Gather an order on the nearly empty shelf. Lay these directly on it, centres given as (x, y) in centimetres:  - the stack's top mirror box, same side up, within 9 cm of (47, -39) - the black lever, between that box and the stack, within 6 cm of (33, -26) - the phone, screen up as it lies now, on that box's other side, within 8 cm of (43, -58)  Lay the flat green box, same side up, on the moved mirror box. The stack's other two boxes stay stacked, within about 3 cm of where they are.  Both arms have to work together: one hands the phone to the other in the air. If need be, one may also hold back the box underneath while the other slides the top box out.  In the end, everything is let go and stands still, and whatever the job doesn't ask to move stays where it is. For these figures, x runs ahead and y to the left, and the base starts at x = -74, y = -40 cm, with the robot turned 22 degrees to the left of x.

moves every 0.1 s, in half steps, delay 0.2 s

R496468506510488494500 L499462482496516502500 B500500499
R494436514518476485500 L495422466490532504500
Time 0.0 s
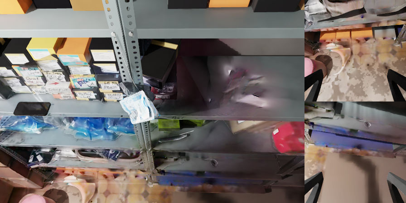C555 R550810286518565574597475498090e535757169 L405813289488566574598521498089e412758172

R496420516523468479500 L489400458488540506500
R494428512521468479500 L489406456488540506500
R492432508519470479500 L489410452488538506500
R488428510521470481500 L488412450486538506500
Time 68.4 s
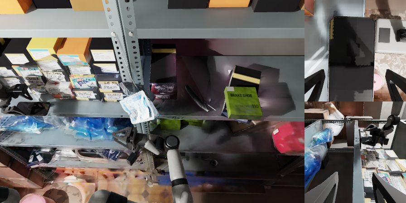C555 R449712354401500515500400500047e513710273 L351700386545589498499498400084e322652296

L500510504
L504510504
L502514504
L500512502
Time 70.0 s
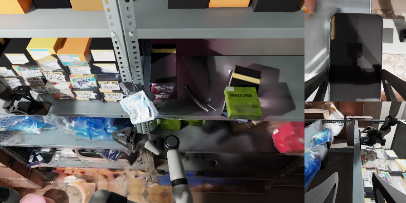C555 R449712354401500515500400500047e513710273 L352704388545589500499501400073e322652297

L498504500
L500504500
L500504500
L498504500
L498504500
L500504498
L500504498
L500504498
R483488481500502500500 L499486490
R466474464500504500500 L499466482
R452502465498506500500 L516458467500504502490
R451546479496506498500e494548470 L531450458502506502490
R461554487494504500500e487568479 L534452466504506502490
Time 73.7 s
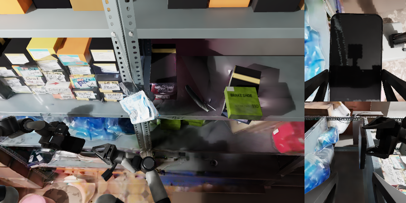C555 R424730346403501526499400500047e505733260 L393726354544589490480499402073e322648291

L512504501504504500490
Re492514499 L510502501
Re490514499 L510502501
L510502501
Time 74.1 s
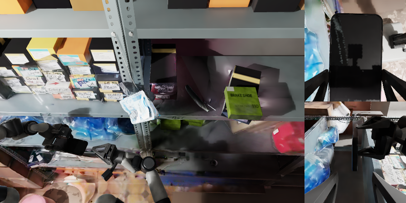C555 R424730346403501526499400500047e505734260 L395729353545589489479499402073e322649293

L508500501
L508494501
L506490502
L506486502
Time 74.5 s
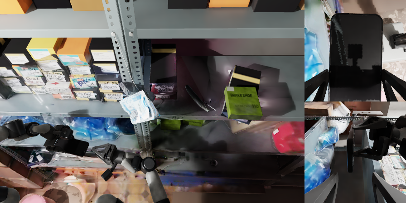C555 R424730346403501526499400500047e504735260 L395732353544589490479499402073e322650294

L506486502
L506486502
L506488502
L502494502
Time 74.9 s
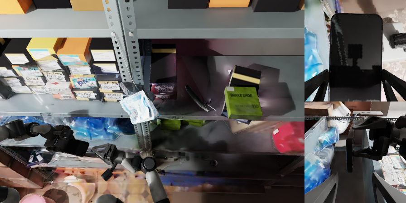C555 R424730346403501526499400500047e504735260 L396731353544589490478500402073e322650294

hold
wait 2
R478504505
R460508509
R455510511
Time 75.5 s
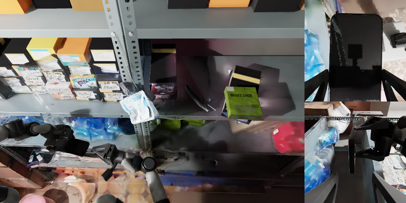C555 R424730346403501526499400500047e504736260 L396730353544589490478501403073e322649294

R467502512
R473500512
R477498510
R480498507
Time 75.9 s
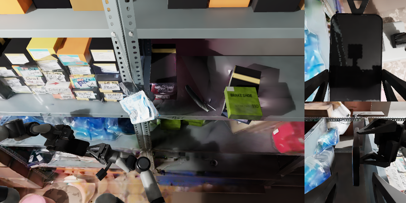C555 R418732347403500526500400501047e501739262 L396730353544589490477501403073e322649294

R482500507e485516509
R482500507e485516509
R484498505
R486500505
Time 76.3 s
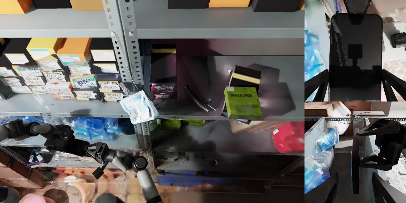C555 R413731348403500526500400500047e499742264 L396730353544589490477501403073e322649294

R488502507
R492502505502500500460
R496502504502500498460
R496502502502500498467
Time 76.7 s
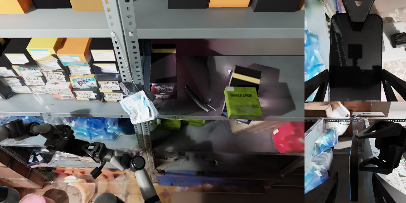C555 R411731349403500526500400500041e497743265 L396730353544589490477501403073e322649294

R496500502502500500487
R496500500500500500490
R496500500500500500490
R498500500500500500490
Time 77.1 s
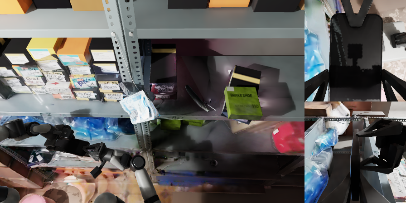C555 R411731349403500526500400500011e497743265 L396730353544589490478501403073e322649294

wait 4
L502500500500502500519
L502500500500500500519
L502500498500502500518
L496504500
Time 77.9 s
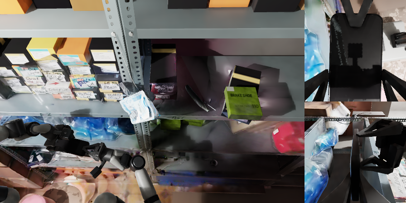C555 R411732349403500526500400500011e497743266 L396730353544589491477501403080e322649294

L496504500
L498504498
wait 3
R528498492500502500490 L492488497
R557498484 L486472493
R573498477500502502490 L484460495
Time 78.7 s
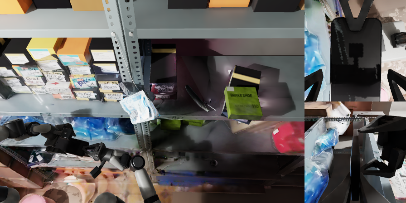C555 R412732349404501526499400500011e497743265 L396730352544589490476501403090e322649294

R546504475 L488470495
R547502477498506502490 L486474493
R559496478498510502490 L483470491e474514478
R569498478498512502490 L484462493e472516476
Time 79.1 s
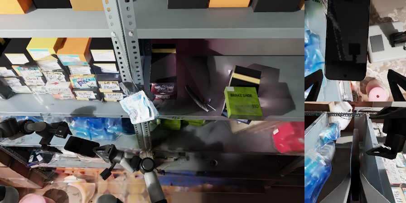C555 R424732348405502530498400499011e502738259 L394724352544589490476501403090e320649290

R545504477496506504490e491508456 L490470495
R545502479496508504490e485514455 L496486496
R559500482498514502490
R573498481498518502490
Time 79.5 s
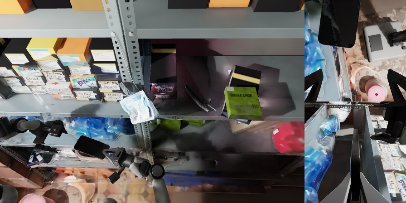C555 R436730345407501537498400499011e503737250 L391718350544589490477501403090e316650286

R549506483496512502490
R549506485496512502490
R561500482498514502490 Le490514503
R575498483498518502490 Le490516503
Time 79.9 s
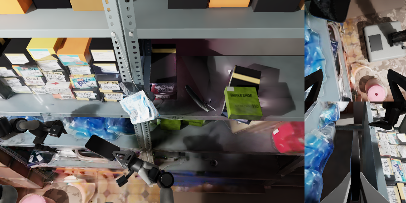C555 R448730343412501547498400499011e500739241 L391718350544589490477501403090e316651286

R553506485496512502490
R551502485498512502490e475518478
R561498484500516502490e471520478
R575492483500520502490
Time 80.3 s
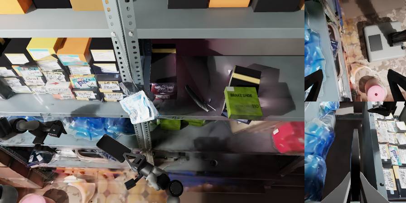C555 R460729340417501556498400500011e497739235 L391718350544589490477501403090e315652286

R553496485498512502490
R549496485498512500490
R559494484500516500490e477516487 Le492514503
R573488481500520502490e473518490 Le490516505
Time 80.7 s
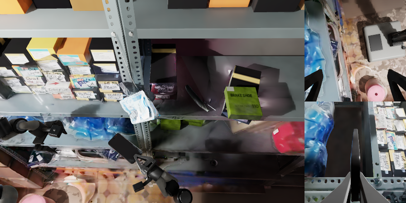C555 R472728338424501565499400500011e493741231 L391718350544589490477501403090e315652286

R553494485500514502490
R549484485502512500490
R555486482500514500490
R573480481500520502490e484510493
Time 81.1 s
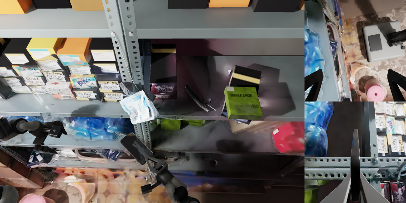C555 R484726336432501573499400500011e490743229 L391719350544589490476501403090e314654287

R547492487498514502490e482516501
R547484485502514500490
R555472482502518500490 Le490518505
R571470481502522500490 Le490520505
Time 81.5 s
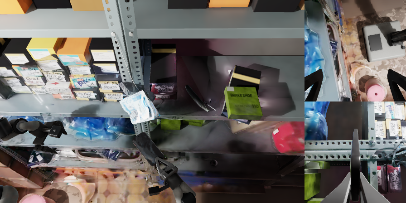C555 R496724334441501580500400501011e488744229 L391719350544589490476501403090e314654287

R547486487498514500490e488512507
R547486487498514500490e489516511 L498500504
R555468484502518502490 L498498504
R569460482502522502490
